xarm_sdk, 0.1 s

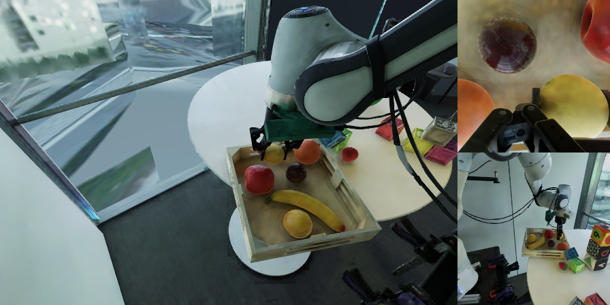R 601 115 57, -1 1 -100, 49 87 0, 56. Camera 322 446 498, 58 -39 -72, -55 -83 0
arm.set_servo_cartesian([601.3, 114.6, 56.6, 179.9, -0.5, 151.0])
arm.set_gripper_position(541)

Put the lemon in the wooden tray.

arm.set_servo_cartesian([608.3, 115.6, 37.8, 180.0, -0.4, 151.1])
arm.set_gripper_position(155)
